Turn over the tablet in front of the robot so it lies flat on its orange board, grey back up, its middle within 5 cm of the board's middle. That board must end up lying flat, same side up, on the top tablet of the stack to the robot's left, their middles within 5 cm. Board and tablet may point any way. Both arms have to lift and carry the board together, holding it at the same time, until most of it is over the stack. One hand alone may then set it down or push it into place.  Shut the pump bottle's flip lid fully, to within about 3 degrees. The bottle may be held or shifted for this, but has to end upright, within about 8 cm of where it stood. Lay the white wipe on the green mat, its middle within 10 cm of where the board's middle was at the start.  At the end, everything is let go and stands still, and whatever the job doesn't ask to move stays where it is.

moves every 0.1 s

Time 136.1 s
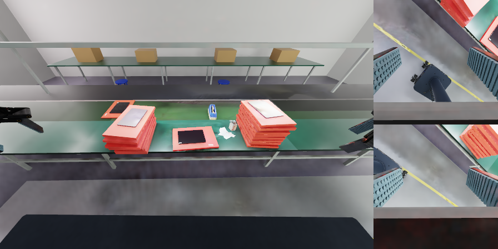C541 R624574312499596529579483559085 L378573317500596529578482560086 E500541

R500500501508502499500 L500500501507500500500 B500500498
R499499502515504499500 L501499502515500500500
R499499501517504499500 L501498502517500500500
R499499501518504499500 L501498502517500500500
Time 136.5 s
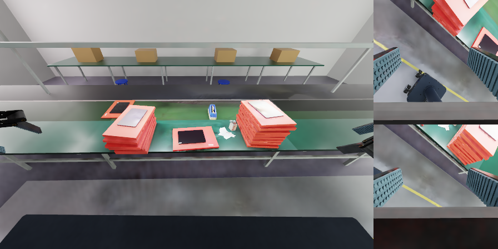C541 R624574312504588547581470550085 L378573317500589546578471556086 E500541

R500495503513503501500 L501498502510500500500
R499500502509502500500 L501500501503500500500
R498503500506501499500
R499501500508501499500
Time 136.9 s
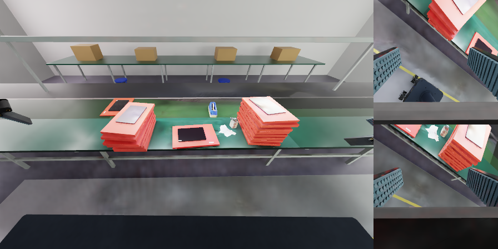C541 R623564315505581559582463543085 L377565317500586551577468555086 E500541

R499501500509501499500
R499500501509502499500 L502501501
R499502501509502499500 L501497501
R499500501509502499500 L501494500
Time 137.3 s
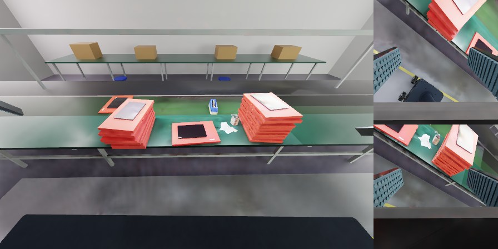C541 R623552313507573568583457537085 L377555312499586551576467556086 E500541

R498501500509502499500 L501492500
R498503500505500499500 L501491500
R498503500 L501491499
R499500500 L501489499
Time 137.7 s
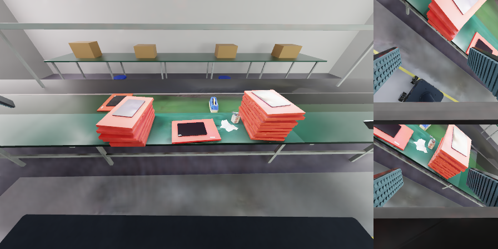C541 R625546313510568572583455532085 L379549316499586552577468555086 E500541

L500489500
L500493500
R498500501 L500496500
L500497500
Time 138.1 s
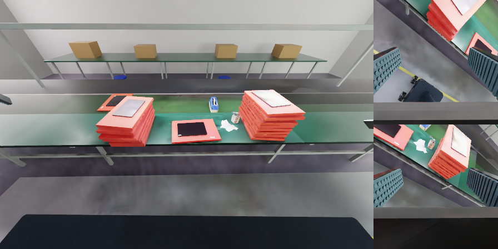C541 R625546313510568572583454532085 L379547316500586552577467555086 E500541

hold
hold
L501501501
L505503502499501499500
L511506504497503499500
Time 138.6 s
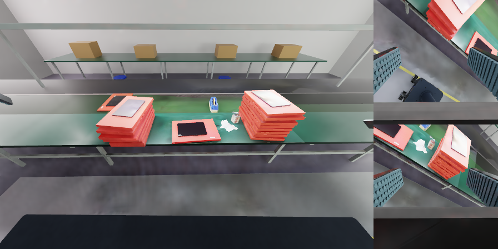C541 R625546313510568573583454532085 L381547316501586550578468554086 E500541

L516510507495505498500
L521514509493506497500
L527517509492507497500
L532521509490509496500
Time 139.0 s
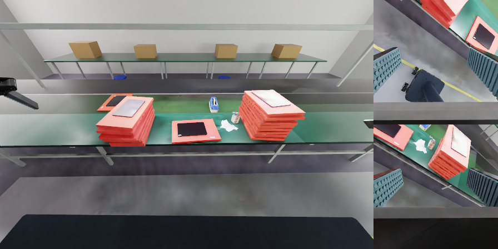C541 R625546313510568573583454532085 L391554319509591540581470550086 E500541

L537525509488510494500
L542528508487510492500
L547530505486510491500
L552532502484509489500
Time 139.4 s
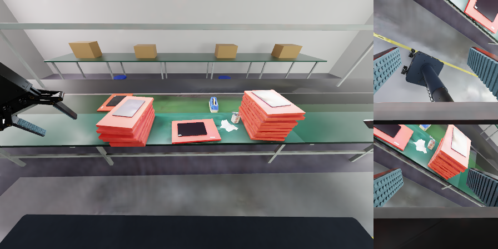C541 R625546313510568573583454532085 L410566322525595518584469544086 E500541

L555533499482509487500
L558533496481508486500
L561532493480507485500
L564530489478506483500
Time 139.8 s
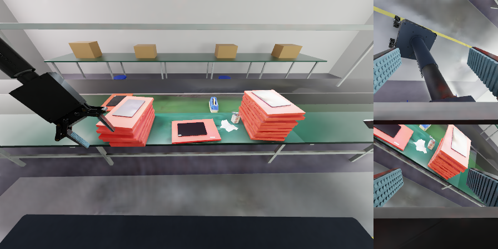C541 R625546313510568573583454532085 L433578320543590491583464543086 E500541

L565528487476504481500
L565524487474501481500
L565521488473499481500
L563519489472497481500
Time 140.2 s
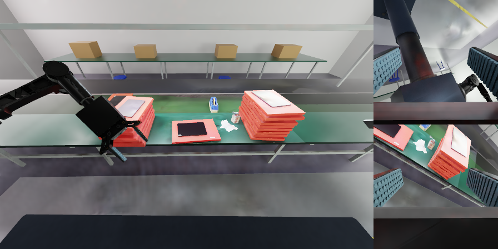C541 R625546313510568573583454532085 L464589313568560457571462559086 E500541

L561517492470494481500
L559516496469492482500
L556517501468491484500
L552519505467489485500
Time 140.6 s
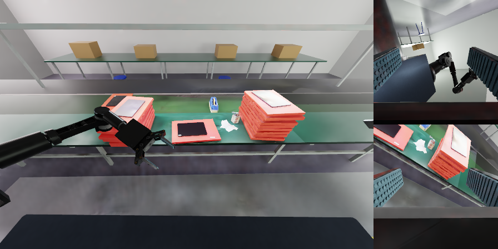C541 R625546313510568573583454532085 L489595312584517449554480582086 E500541

L548523508466487487500
L545530511465487489500
L541537513465486491500
L537543512465486493500
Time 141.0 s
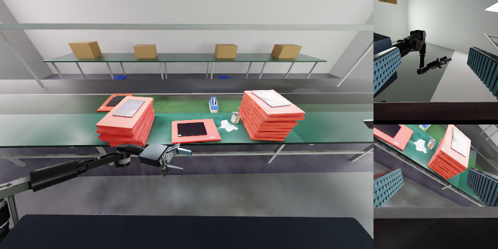C541 R625546313510568573583454532085 L508609317593481469534520592086 E500541

L533551509465486495500
L529556506466486496500
L526561500466487498500
L524566493466489499500
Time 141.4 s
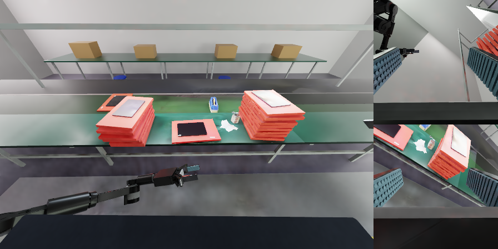C541 R625546313510568573583454532085 L520634319596471502518564575086 E500541

L521567487468490500500
L519565481470490501500
L517564475471491501500
L515560469473493502500
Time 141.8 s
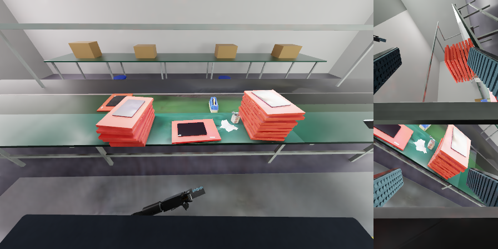C541 R625546313510568573583454532085 L527662311594480527507591541086 E500541

L513555467475494502500
L511548467478494502500
L510540468481495502500
L508533470484497501500
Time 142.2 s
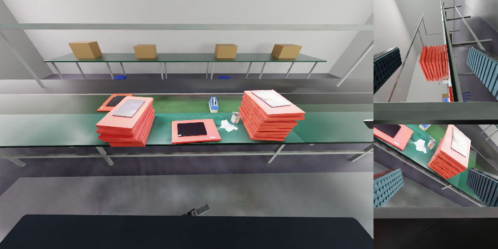C541 R625546313510568573583454532085 L531679299592493538502599514086 E500541

L506526475488498501500
L504518482492498501500
L503510490495499501500
L501504496
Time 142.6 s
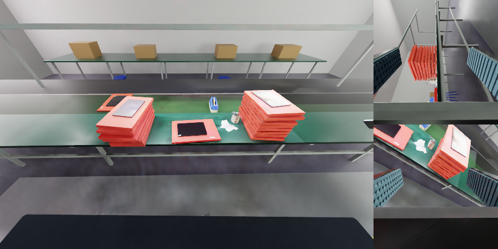C541 R625546313510568573583454532085 L533688291591500541500600500086 E500541

L499502499
hold
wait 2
R500501501499501500500
R500503506498502501500
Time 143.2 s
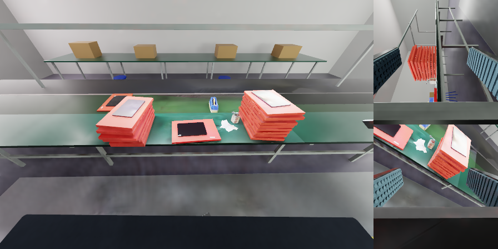C541 R625546313510569572583454532085 L533688291591500541500600500086 E500541

R498506514497503503500
R497509521495505504500
R496514527493507505500
R493521533491508506500
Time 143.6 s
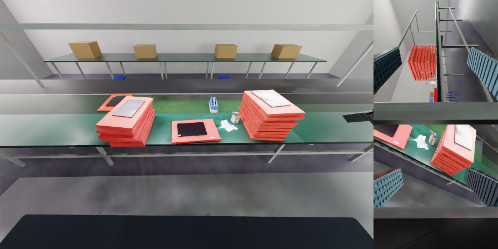C541 R624551323511575565589464527085 L533688290591500541500600500086 E500541

R491528538490508506500
R488536541490509506500
R484545543489510507500
R481554543488511507500
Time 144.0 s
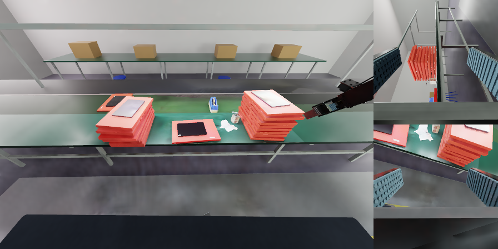C541 R618567341510585552596478517085 L533688290591500541500600500086 E500541

R478565541488511507500
R474574537488510506500
R471581530488511506500
R468586523488511506500
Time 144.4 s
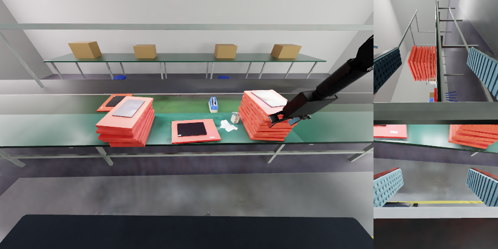C541 R608598357508593536599490502085 L533688290591500541500600500086 E500541

R467587514488509505500
R466588506488509505500
R467584498489509505500
R469576492490507504500
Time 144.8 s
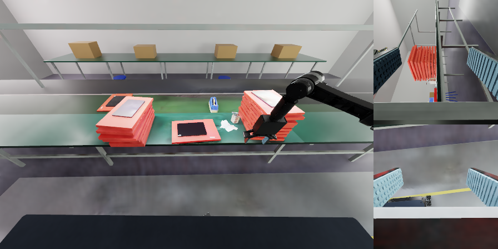C541 R596629360505598521599497490085 L533688290591500541500600500086 E500541

R472566488492506503500
R476555487493506502500
R482540489495504502500
R489524492497502501500
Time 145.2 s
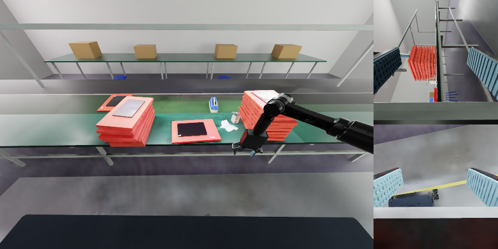C541 R585653355502599511598500482085 L533688290591500541500600500086 E500541

R496509497
R499502499
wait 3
B504502501
B509504502
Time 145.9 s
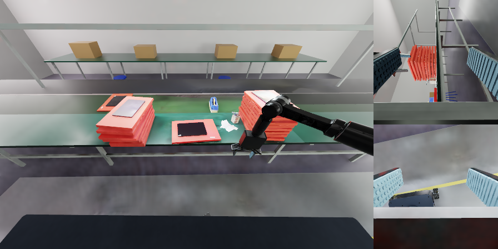C541 R585654355502599510598500481085 L533688290591500541500600500086 E500541

B513506503
B517507504
B518508504
B518508504
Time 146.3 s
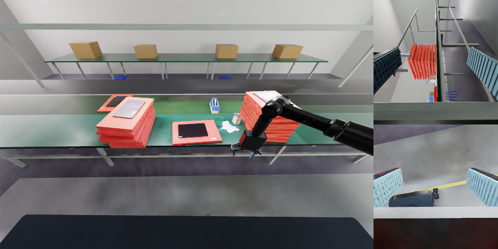C541 R582657354502599510598500481085 L531691290591500542500600500086 E500541

B518508505
B518508505
B518508505
B518508505
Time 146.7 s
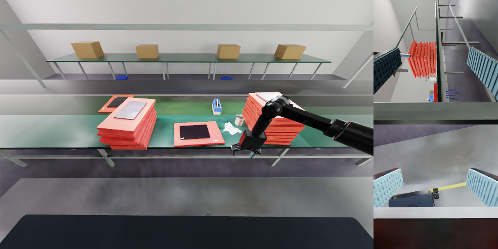C540 R582652355502599510598500482085 L531686290591500542500600500086 E500541

B517508504
B517508504
B517508505
B518508505
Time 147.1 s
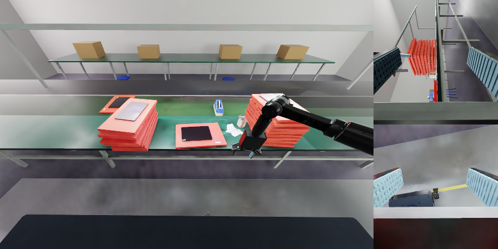C541 R583654355502599510598500482085 L531688290591500542500600500086 E500541

B518508505
B518508505
B518508505
B518508505
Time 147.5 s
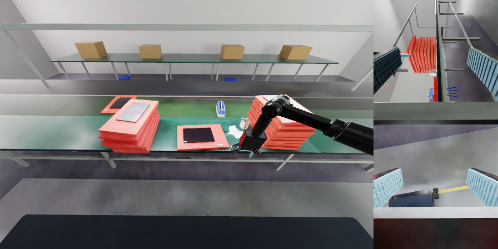C540 R581652354502599510599500483085 L531686288590500543500600500086 E500541

B518508504
B518508504
B518508504
B517508505
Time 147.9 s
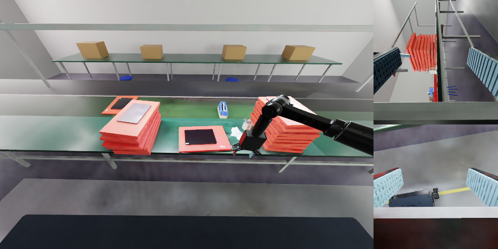C541 R583653354502599510598500482085 L532687289591500542500600500086 E500541

B517508505
B517508505
B518507505
B518507505
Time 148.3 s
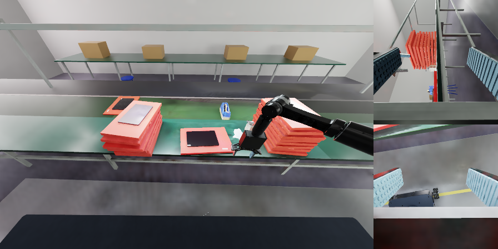C540 R580653351502599510598500482085 L528686286591500542500600500086 E500541

B518508505
B518508505
B518508505
B518508505
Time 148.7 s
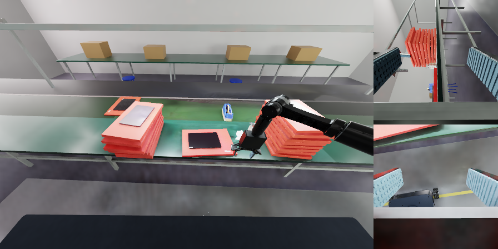C540 R581653355502599510598500482085 L530687291591500542500600500086 E500541

B518508504
B518508504
B518508505
B518508505
